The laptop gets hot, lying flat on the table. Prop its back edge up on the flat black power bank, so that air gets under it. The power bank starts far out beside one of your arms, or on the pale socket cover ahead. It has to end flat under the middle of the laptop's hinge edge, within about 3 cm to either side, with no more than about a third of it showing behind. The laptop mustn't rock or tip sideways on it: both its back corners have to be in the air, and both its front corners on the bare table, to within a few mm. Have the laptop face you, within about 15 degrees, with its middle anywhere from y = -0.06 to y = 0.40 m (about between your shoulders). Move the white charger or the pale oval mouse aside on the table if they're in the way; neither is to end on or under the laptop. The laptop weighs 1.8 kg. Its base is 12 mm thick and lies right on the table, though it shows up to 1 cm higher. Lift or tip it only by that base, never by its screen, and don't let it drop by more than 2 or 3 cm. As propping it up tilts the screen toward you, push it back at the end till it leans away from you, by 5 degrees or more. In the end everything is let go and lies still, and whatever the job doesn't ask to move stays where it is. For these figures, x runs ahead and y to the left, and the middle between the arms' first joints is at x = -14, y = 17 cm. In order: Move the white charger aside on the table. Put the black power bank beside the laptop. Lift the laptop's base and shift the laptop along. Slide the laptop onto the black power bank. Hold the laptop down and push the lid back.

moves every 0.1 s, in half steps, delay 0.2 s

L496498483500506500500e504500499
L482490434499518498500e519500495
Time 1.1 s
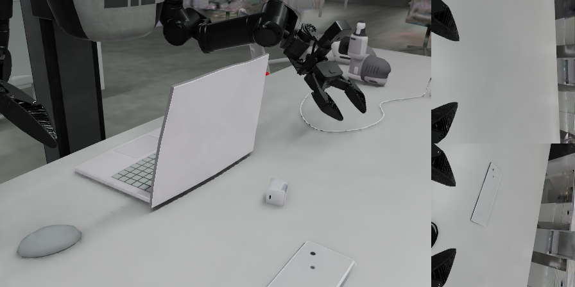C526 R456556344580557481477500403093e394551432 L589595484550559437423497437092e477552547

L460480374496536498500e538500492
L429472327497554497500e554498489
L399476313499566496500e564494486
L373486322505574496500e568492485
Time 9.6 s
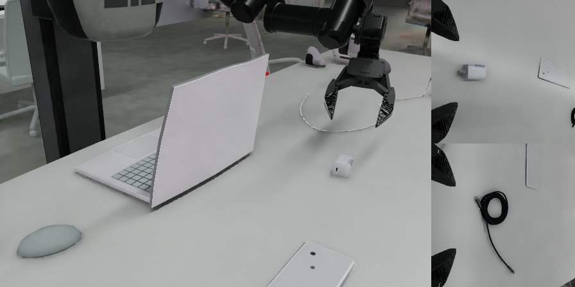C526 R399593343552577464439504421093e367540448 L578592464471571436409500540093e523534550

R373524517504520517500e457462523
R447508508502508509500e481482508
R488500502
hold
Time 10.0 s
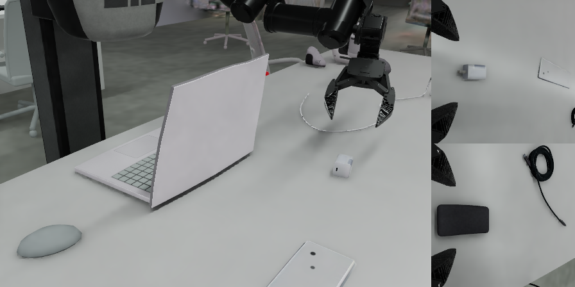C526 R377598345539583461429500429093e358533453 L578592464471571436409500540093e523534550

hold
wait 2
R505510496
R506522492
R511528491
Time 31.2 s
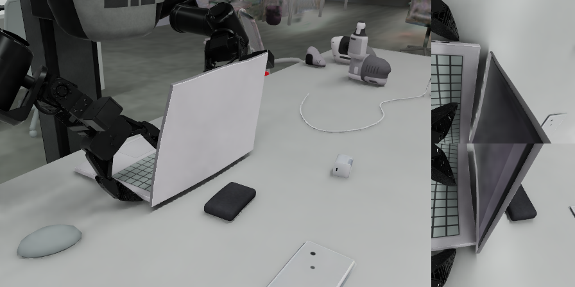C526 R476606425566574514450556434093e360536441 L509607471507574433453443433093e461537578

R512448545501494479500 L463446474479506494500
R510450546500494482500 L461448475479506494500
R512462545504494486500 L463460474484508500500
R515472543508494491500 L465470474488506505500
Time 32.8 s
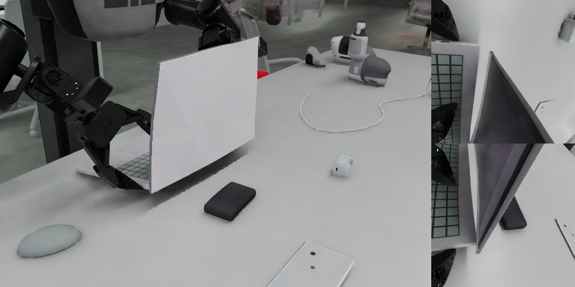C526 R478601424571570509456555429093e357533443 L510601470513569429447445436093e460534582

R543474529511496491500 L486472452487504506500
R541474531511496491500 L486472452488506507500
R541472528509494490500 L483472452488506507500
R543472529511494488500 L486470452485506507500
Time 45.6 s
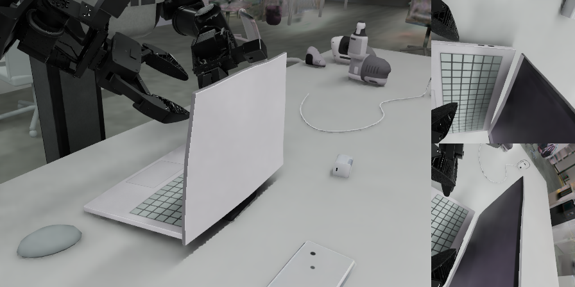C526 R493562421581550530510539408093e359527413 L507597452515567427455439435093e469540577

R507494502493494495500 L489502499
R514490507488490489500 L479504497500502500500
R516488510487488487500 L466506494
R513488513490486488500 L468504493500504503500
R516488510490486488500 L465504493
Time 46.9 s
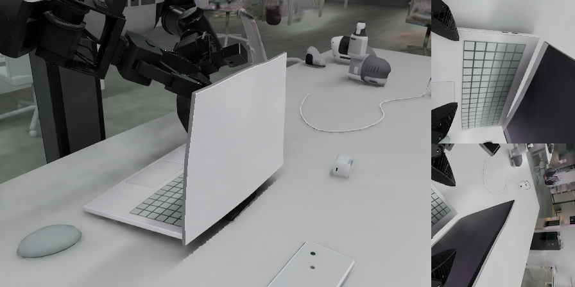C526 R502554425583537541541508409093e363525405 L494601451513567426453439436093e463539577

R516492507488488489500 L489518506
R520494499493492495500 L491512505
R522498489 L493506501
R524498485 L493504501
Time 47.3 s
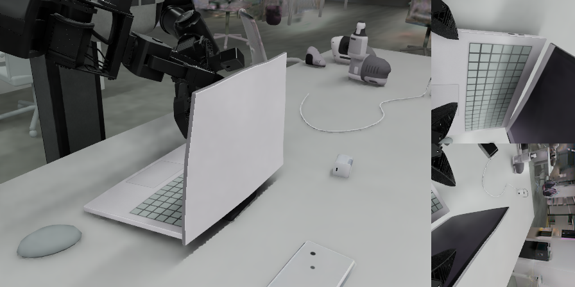C526 R505553426583535544547500412093e366526402 L494602451513566426453439437093e463538578

R525496487 L493504501
R528494484 L493504501
R530496483 L493504501
R529496481 L493504501
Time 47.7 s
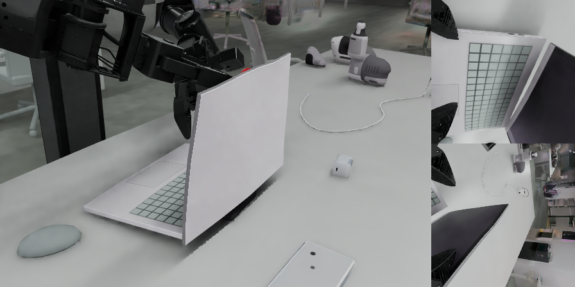C526 R511553422582535544547500412093e371528400 L494602451513566426453439437093e463538578

R527496483 L494504499
R527498483 L494504499
R529498481 L494504502
R529500481 L494504502
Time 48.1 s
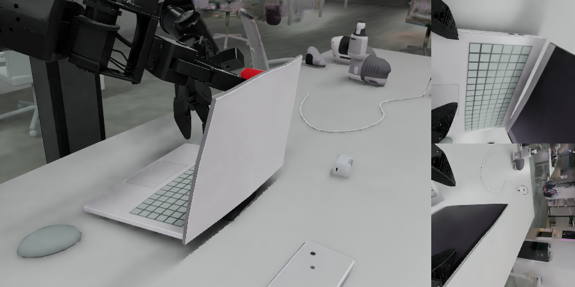C526 R515553420582535545547500412093e376530399 L494602451513566426453439437093e463538578

R529502481 L494504499
R527502483 L494504499
R527504483 L494504499
R527504483 L494504502
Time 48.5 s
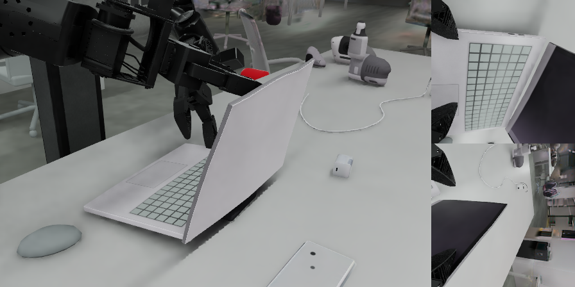C526 R520553417582535545547500412093e381532397 L494602451513566426453439437093e463538578

R527506483 L494504502
R494478487 L508470519
R462450492 L522436536
R435424494 L545408548
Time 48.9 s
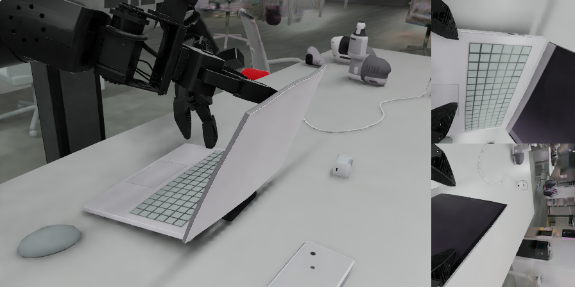C526 R522551414582535545547501412093e382530396 L494599454512567427453438436093e464536581

R427416496e433462501 L547404557
R454448494e458480506 L532440538
R485482497 L516478516
R496502501
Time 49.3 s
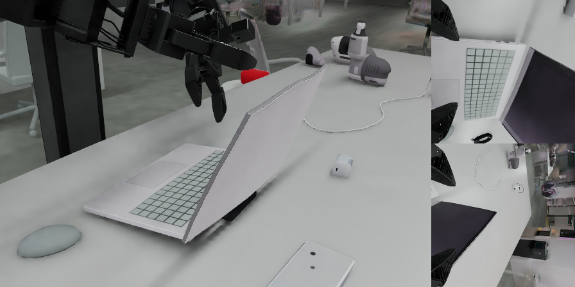C526 R512539413583535544547499412093e375526395 L500585462513567426453439437093e467531588

hold
L500496497
L500496497
hold
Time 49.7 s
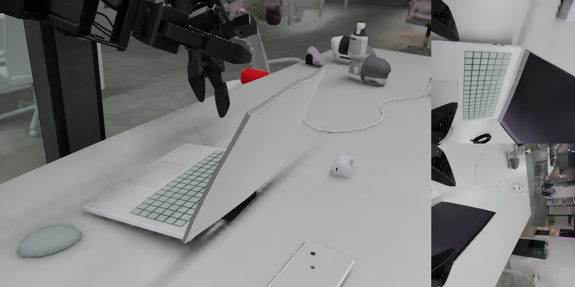C526 R511539413583535544547500412093e374526395 L500585462512567427453439436093e468530589

hold
hold
hold
hold
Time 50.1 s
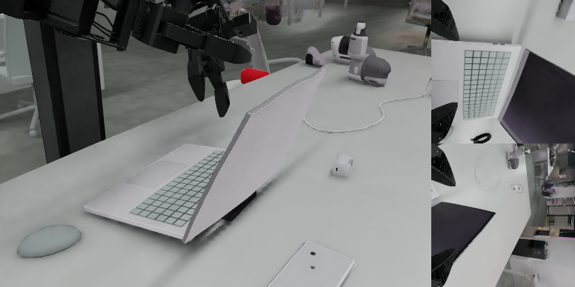C526 R511539413583535544547500412093e374526395 L500585462512567426453439437093e468530589

hold
hold
hold
hold
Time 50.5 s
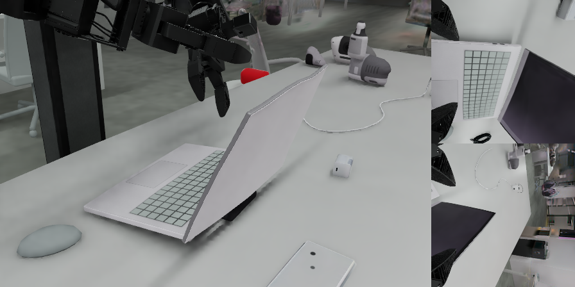C526 R511539413583535544547500412093e374526395 L500585462512567426453439437093e468530589

hold
hold
hold
hold
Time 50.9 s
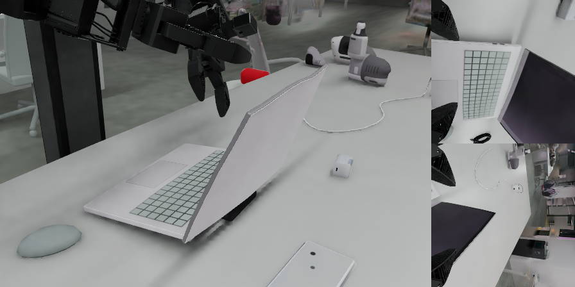C526 R511539413583535544547500412093e374526395 L500585462512567426453439437093e468530589

done
